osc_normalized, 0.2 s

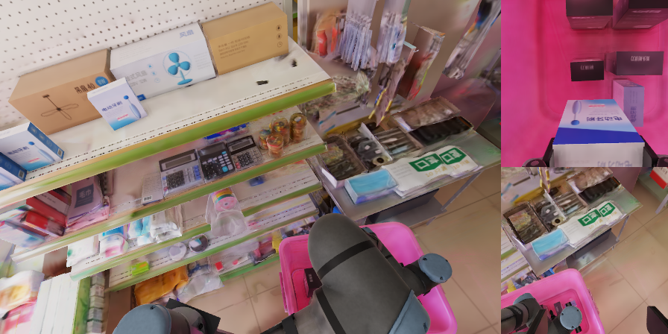R 378 -357 142, 49 -1 -87, 2 -100 2, 88. L 376 -306 -622, 0 1 -100, 91 41 0, 70. Camera 71 3 468, 53 31 -79, 31 -94 -16

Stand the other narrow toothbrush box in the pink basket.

[0.000, 0.000, 0.000, 0.000, 0.000, 0.000, -1.00, -0.046, -0.019, -0.384, 0.000, 0.000, 0.000, 0.31]
